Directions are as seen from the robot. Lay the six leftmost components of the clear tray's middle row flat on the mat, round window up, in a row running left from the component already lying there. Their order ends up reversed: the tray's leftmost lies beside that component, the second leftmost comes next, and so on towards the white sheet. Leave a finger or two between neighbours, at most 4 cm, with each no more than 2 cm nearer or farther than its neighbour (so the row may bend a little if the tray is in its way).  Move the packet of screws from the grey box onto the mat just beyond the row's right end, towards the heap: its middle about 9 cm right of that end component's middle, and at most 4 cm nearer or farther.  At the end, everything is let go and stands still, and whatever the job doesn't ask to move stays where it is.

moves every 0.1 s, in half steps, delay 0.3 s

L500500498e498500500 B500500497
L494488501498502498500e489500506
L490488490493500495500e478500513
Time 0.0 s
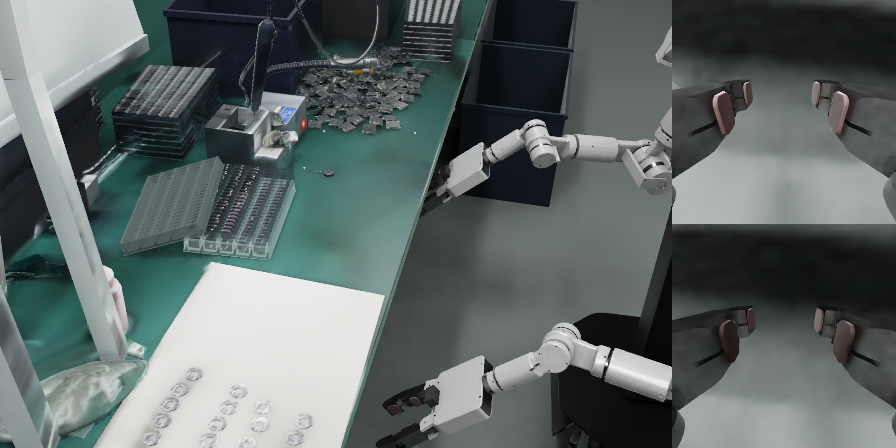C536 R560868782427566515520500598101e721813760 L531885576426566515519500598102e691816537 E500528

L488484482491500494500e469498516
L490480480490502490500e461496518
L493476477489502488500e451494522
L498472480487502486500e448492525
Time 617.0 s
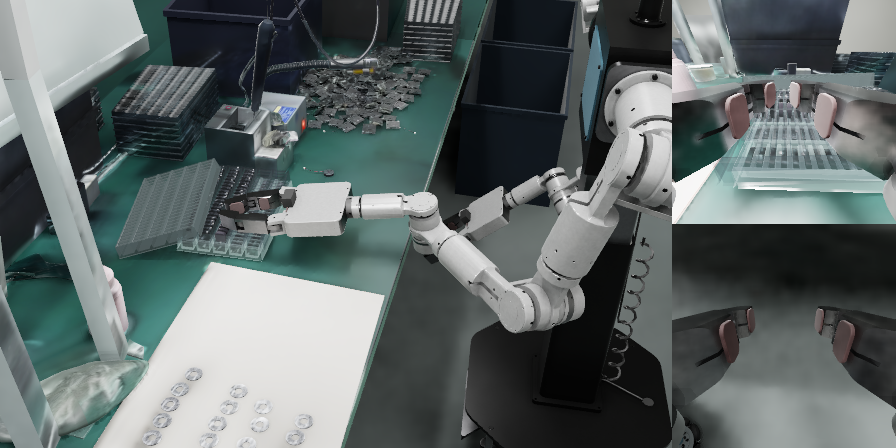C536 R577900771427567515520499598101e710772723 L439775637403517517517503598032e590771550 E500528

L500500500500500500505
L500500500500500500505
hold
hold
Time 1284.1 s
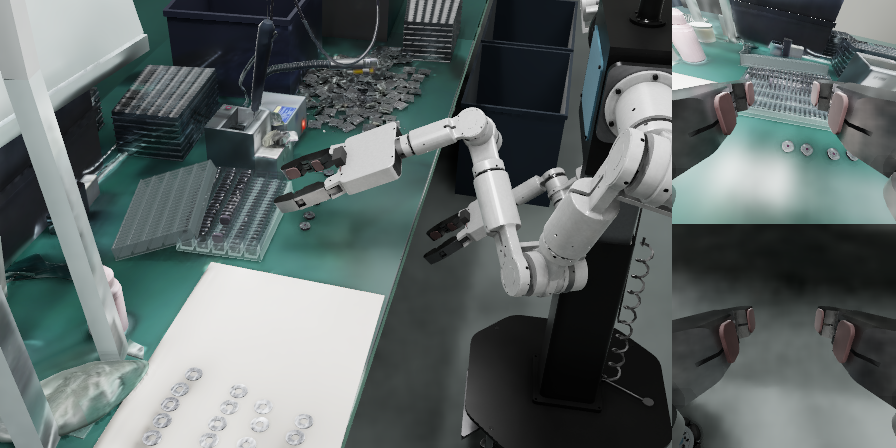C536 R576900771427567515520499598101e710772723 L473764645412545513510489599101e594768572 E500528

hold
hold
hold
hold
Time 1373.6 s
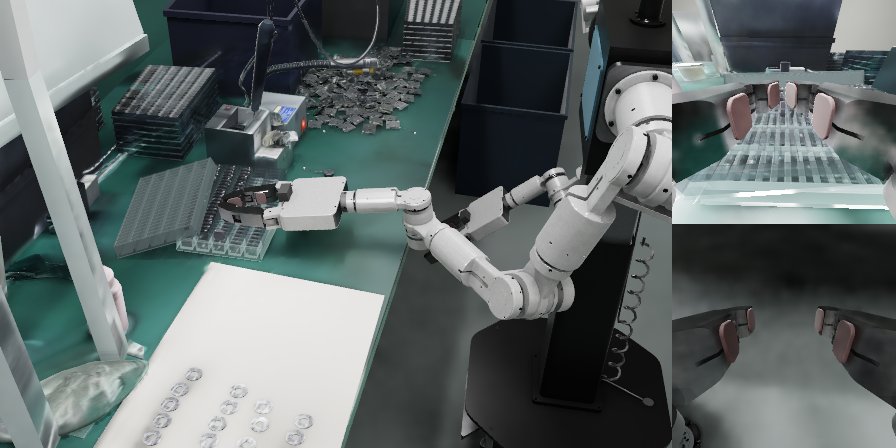C536 R576900771427567515520499598101e710772723 L437777645403517518518502598020e585767555 E500528

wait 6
L498500500
hold
hold
L500498500
hold
L500496500
L500496500
L500494500
L500494500
L500494500
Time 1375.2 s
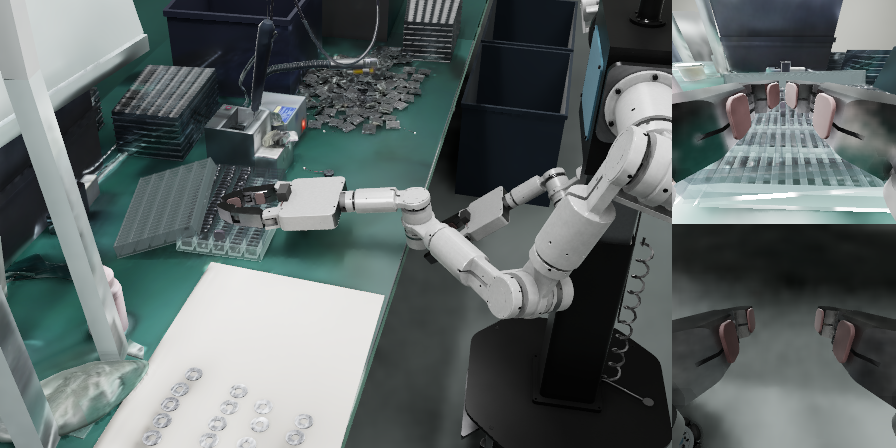C536 R576900771427567515520499598101e710772723 L436777645403517518518503598020e585767555 E500528

L500494500
L500494500
L500492500
L498492502
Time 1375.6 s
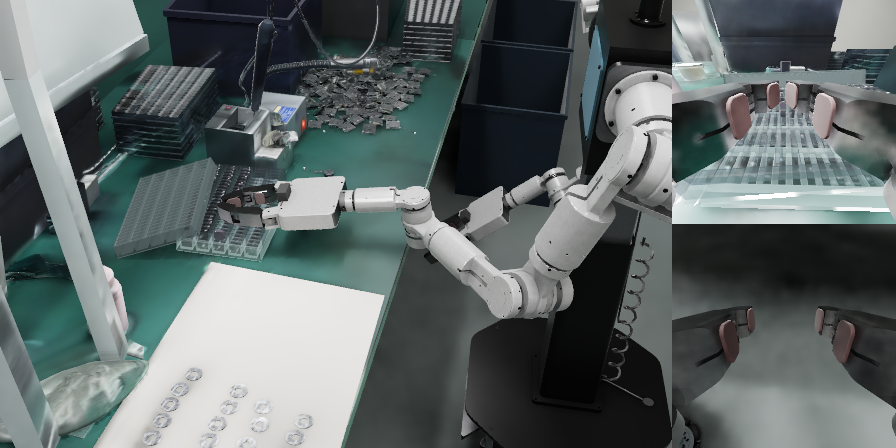C536 R576900771427567515520499598101e710772723 L436777645403518518518503598020e585767555 E500528

L498494500
L500496500
hold
hold
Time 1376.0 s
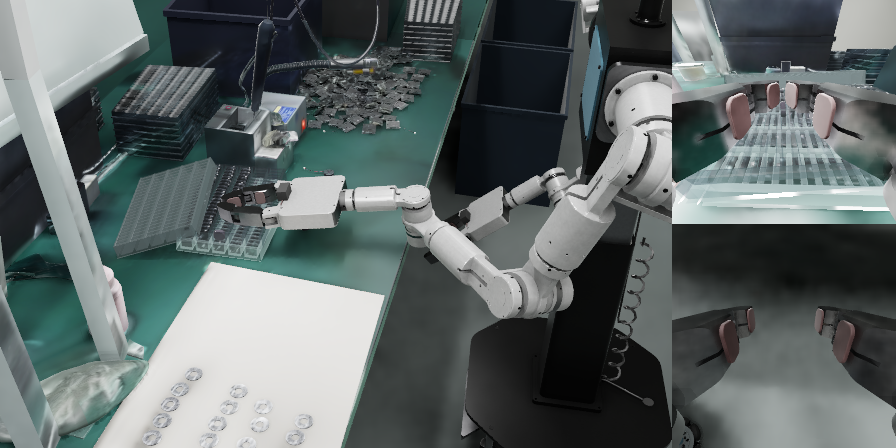C536 R576900771427567515520499598101e710772723 L437777645403518518518503598020e585767555 E500528

hold
L500494500
L502492502
L500490502
L500490500
L500488500
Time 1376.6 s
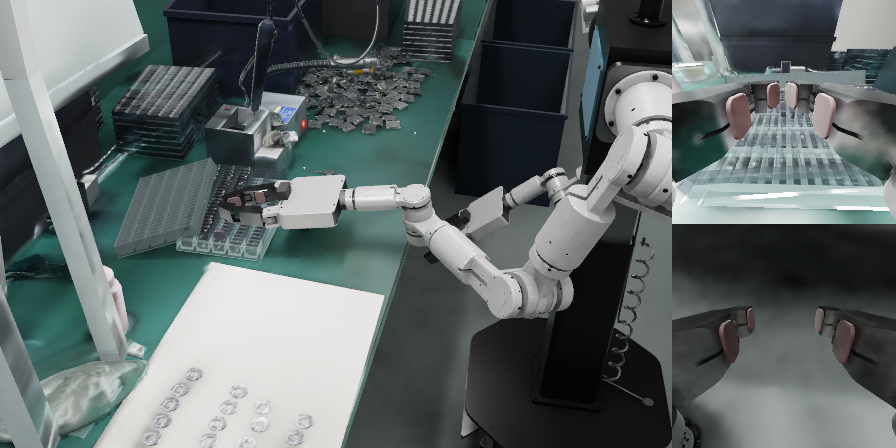C536 R576900771427567515520499598101e710772723 L437776645403518517518503598020e585767555 E500528

L500488500
L500486500
L500486500
L500484500
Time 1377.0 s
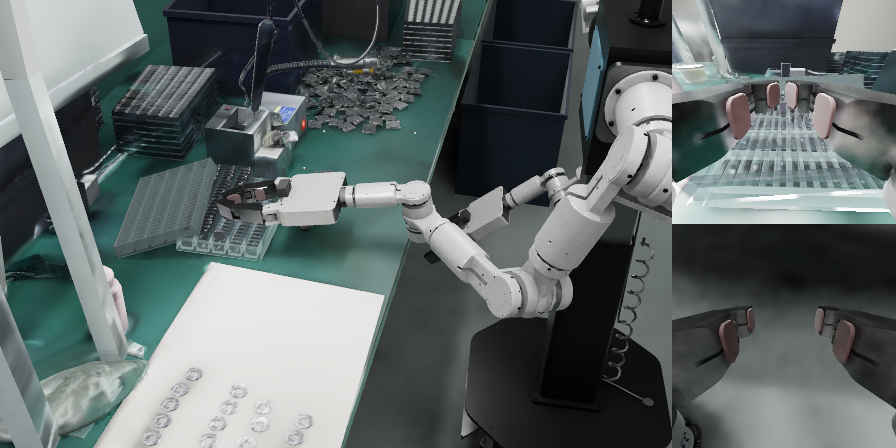C536 R576900771427567515520499598101e710772723 L437774645403518517518503598020e585766555 E500528

L500482500
L500480500
L500478500
L500476502
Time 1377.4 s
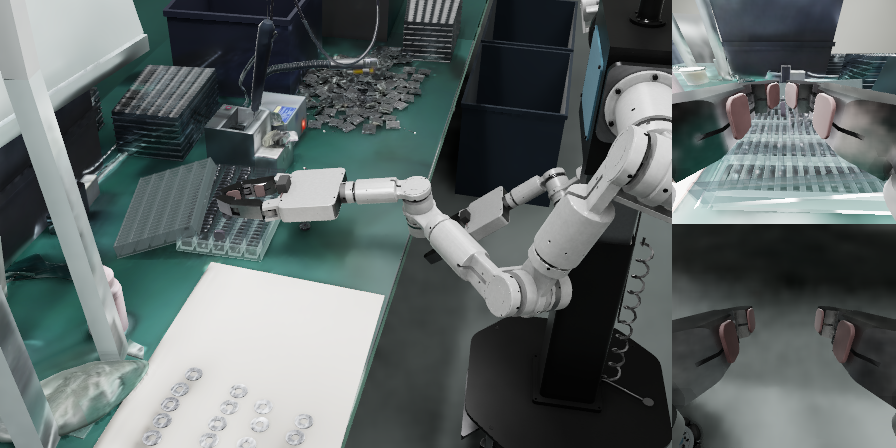C536 R576900771427567515520499598101e710772723 L437770645403518517518503598020e584766556 E500528

L500476502
L500486500
L498496500
hold
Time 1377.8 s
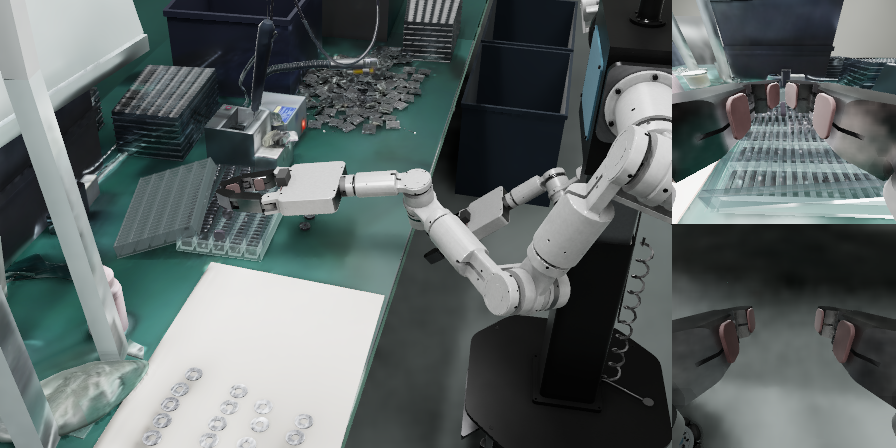C536 R576900771427567515520499598101e710772723 L437766645403518517518503598020e584766556 E500528

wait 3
L512498498
L524498495502496498500
L528500496
L528500498502498498500
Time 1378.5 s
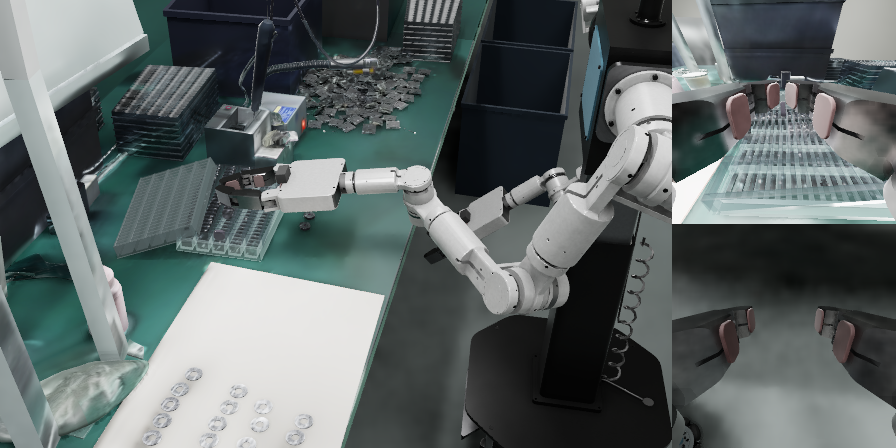C536 R576900771427567515520499598101e710772723 L437765645403518517518502598020e584766557 E500528

L528502497502496498500
L528502497
L526502499502498498500
L526500497503496495500
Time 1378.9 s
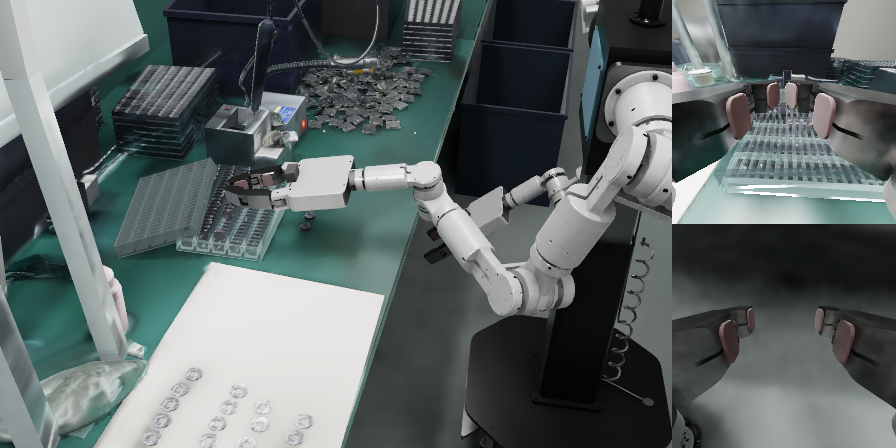C536 R576900771427567515520499598101e710772723 L444765644403520514514501599020e587768558 E500528

L526500497
L526500499502498498500
L528502496502496498500
L526500497
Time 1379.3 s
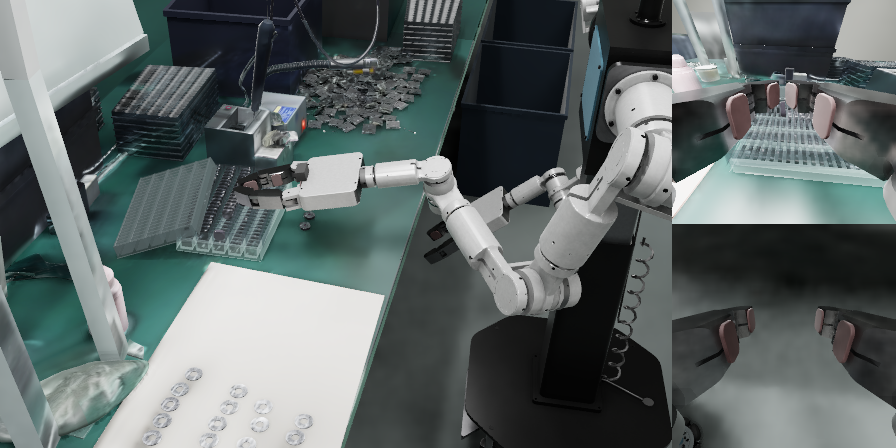C536 R576900771427567515520499598101e710772723 L449765643403521513513499599020e590769560 E500528

L526502497502498498500
L528502497501496496500
L528500498
L528498498502498498500
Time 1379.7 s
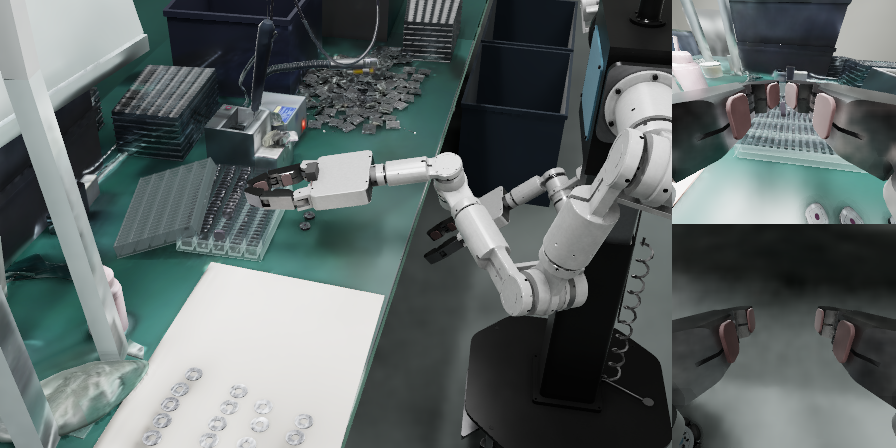C536 R576900771427567515520499598101e710772723 L455765642403523510510498600020e594771562 E500528

L526500497502496498500
L526502497504496497500
L526504497504496497500
L526506497502496498500
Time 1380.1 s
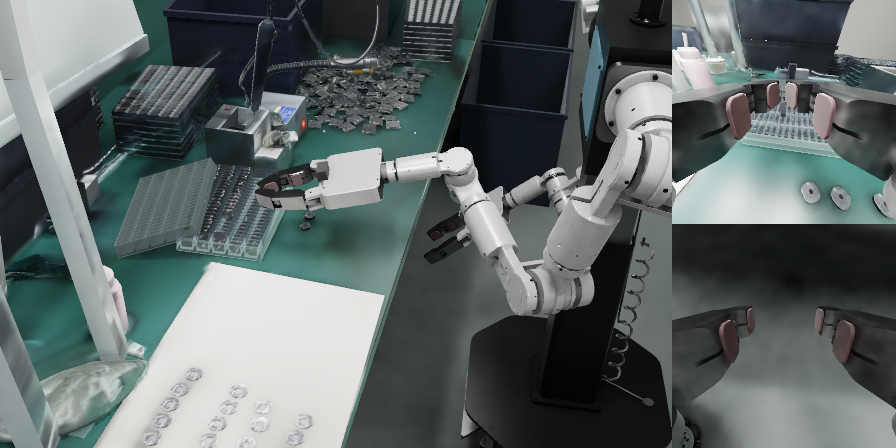C536 R576900771427567515520499598101e710772723 L460765641403525508507498600020e597772564 E500528

L528504498501496496500
L526504499
L522510500502498498500
L520518496
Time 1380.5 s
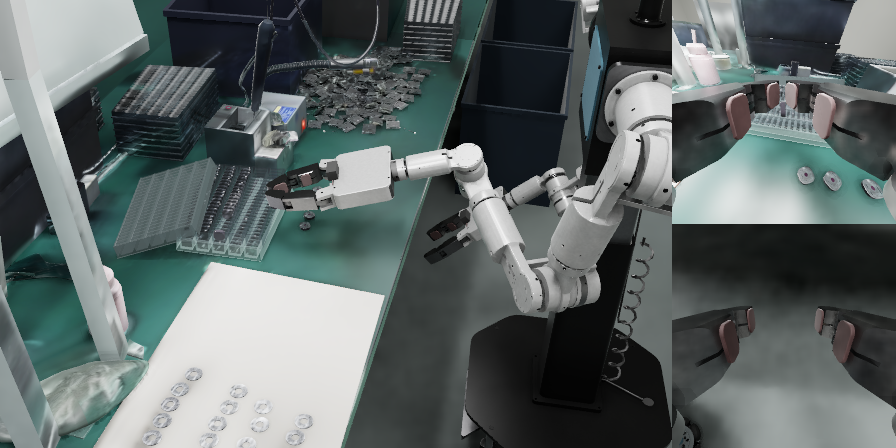C536 R576900771427567515520499598101e710772723 L466766640404527505504496600020e600773566 E500528

L520520496
L522520498502498500500
L518518496
L514520497
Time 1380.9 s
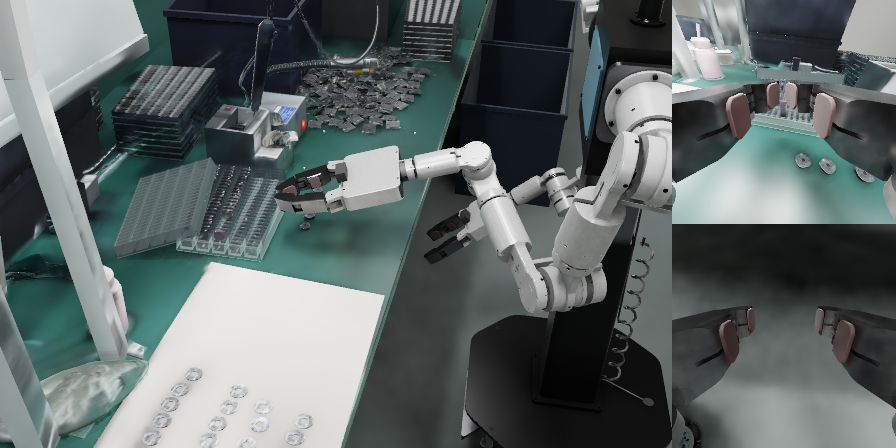C536 R576900771427567515520499598101e710772723 L471769640404528504503495600020e604774567 E500528

L512524498500498498500e523506504
L510526498e524506507
L508524498
L508520498
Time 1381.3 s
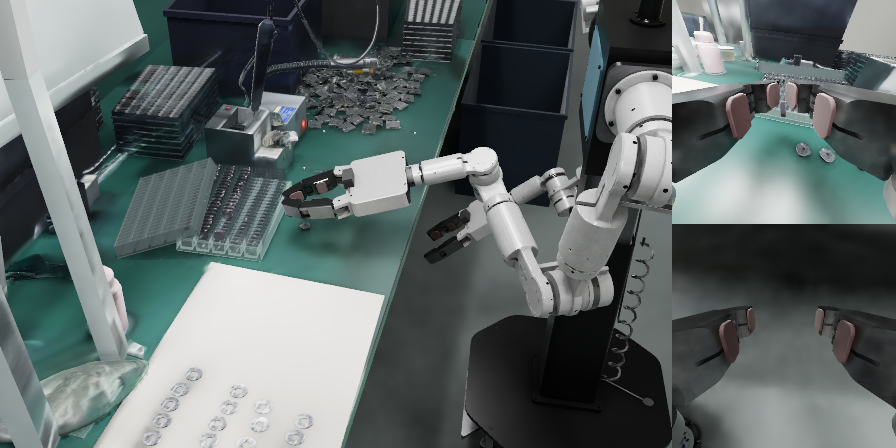C536 R576900771427567515520499598101e710772723 L474772639404528503502494600020e607775566 E500528

L508518498502498498500
L506516499
L504514499504500499500
L504514499
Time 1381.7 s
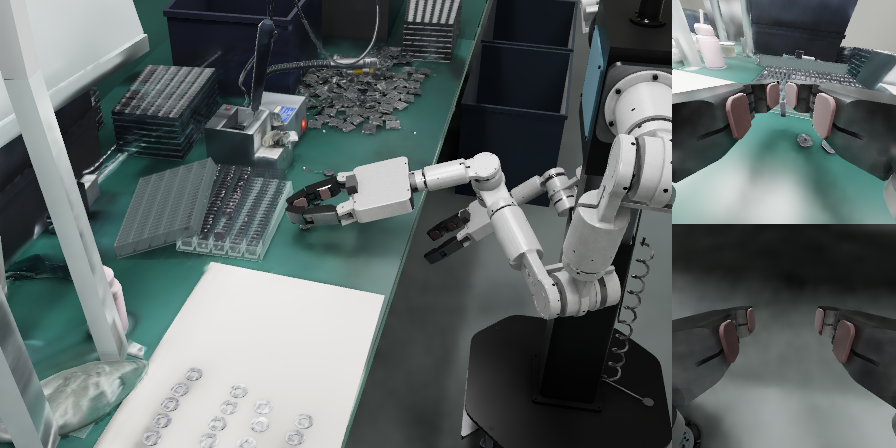C536 R576900771427567515520499598101e710772723 L476777639404529503501493600020e610776566 E500528

L504514497504500499500
L502512498e516504501
L502510498502500500500e517504503
L504512497
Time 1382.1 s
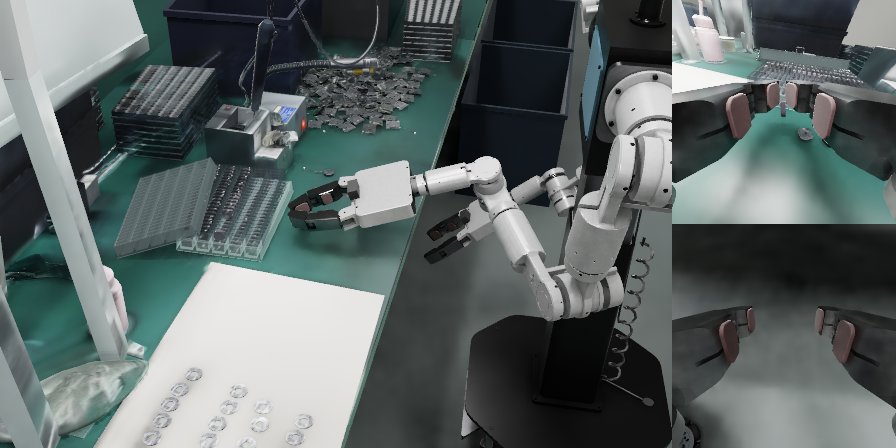C536 R576900771427567515520499598101e710772723 L477780639404529504501491600020e612777565 E500528

L504508497502500498500
L502506500
L500508500502500500500
L502508498
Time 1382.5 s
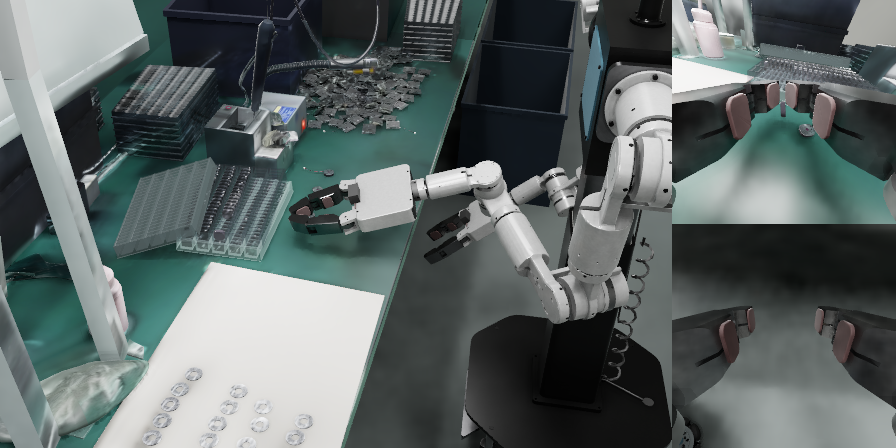C536 R576900771427567515520499598101e710772723 L477781639405530504501490599020e614778564 E500528

L502506498502500500500
L502504500
L500502500
L500504500504500499500
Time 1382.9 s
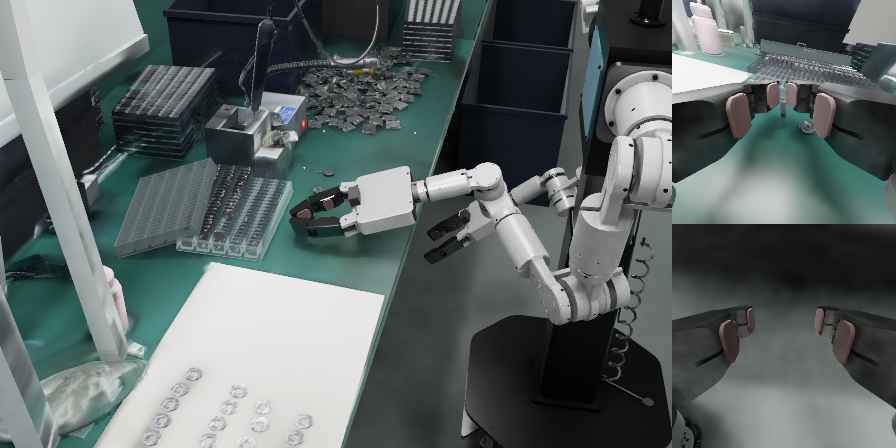C536 R576900771427567515520499598101e710772723 L477783639405530504501488599020e614778564 E500528

L500506498
L499506496504500499500
L500504498506500499500
L502506498
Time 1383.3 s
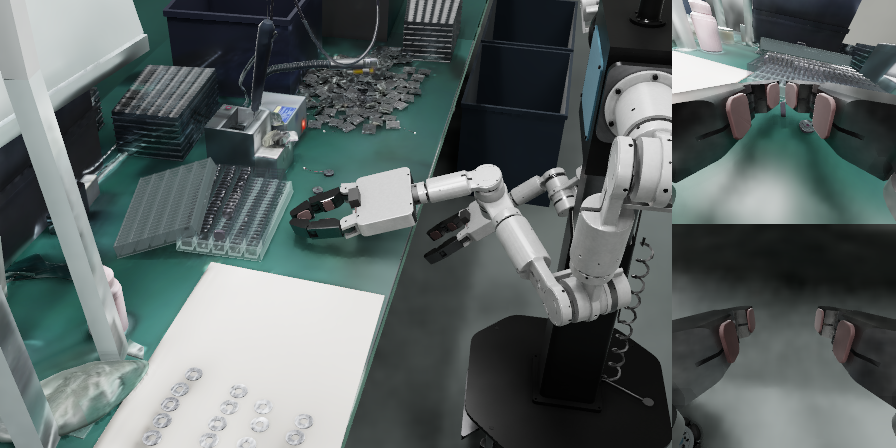C536 R576900771427567515520499598101e710772723 L477784639405530505501487599020e615778563 E500528

L500506498504500499500
L500506498506500499500
hold
hold
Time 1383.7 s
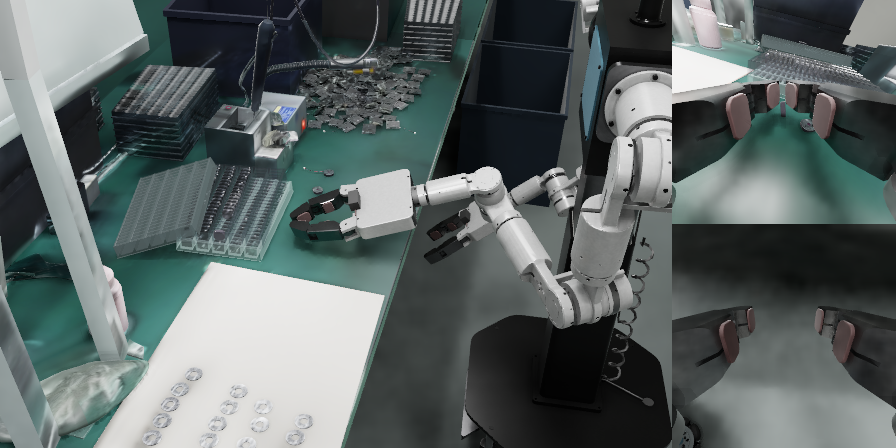C536 R576900771427567515520499598101e710772723 L477785638405531506501482598020e615779562 E500528

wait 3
L500502498506500499500
L499504496510500498500
L499506496510500498500
L499506496510500500500
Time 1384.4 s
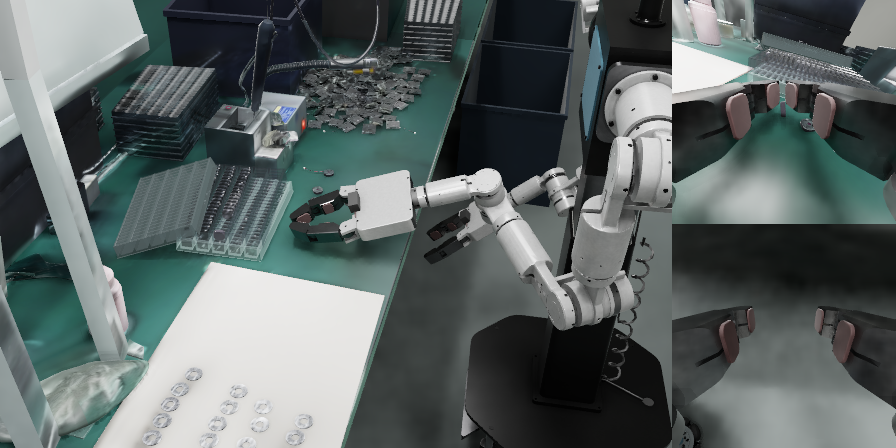C536 R576900771427567515520499598101e710772723 L477785638405531507501480598020e616779560 E500528

L499504496510500500500
L499504496512500498500
L499504496514500497500
L501504496514500499500
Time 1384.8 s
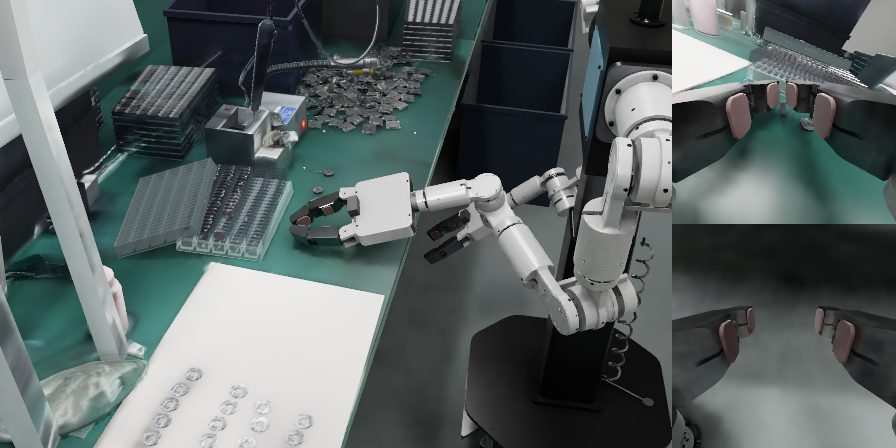C536 R576900771427567515520499598101e710772723 L477786637405531510500472596021e617780558 E500528

L501504496512500500500
L499504494512500500500
L499504494512500500500
L501504494512500498500
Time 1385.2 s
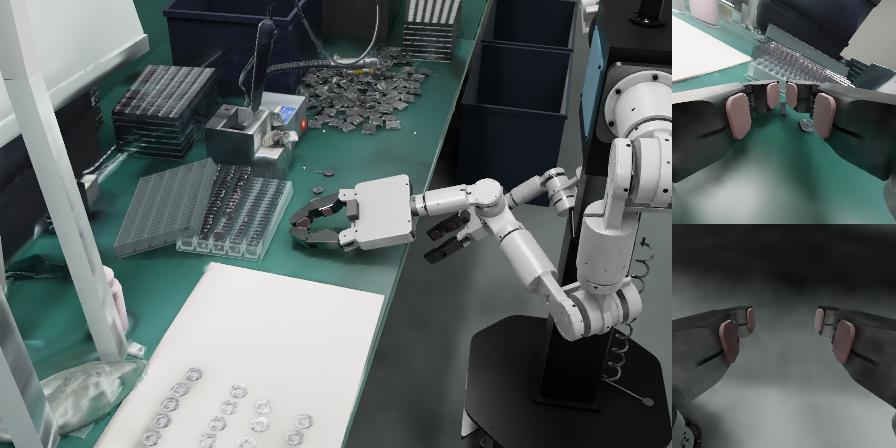C536 R576900771427567515520499598101e710772723 L477787637406531513500462593020e619780555 E500528

L499502496510500498500
hold
hold
hold
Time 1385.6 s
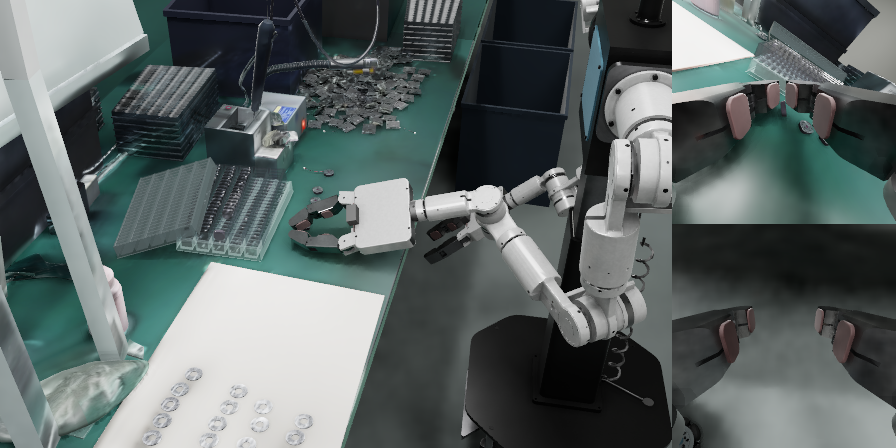C536 R576900771427567515520499598101e710772723 L477788636406531516500454589020e620781552 E500528

hold
L500500500500502500508
L502500500500502500508
L502498500500500500507
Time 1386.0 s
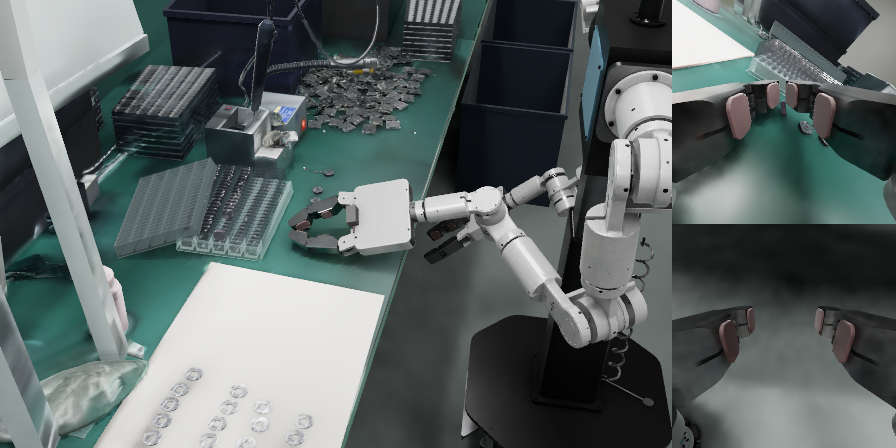C536 R576900771427567515520499598101e710772723 L477788636406530516500454589020e620781551 E500528

L500496502500500500508
L500490500
L500486500
L500480500494500499509
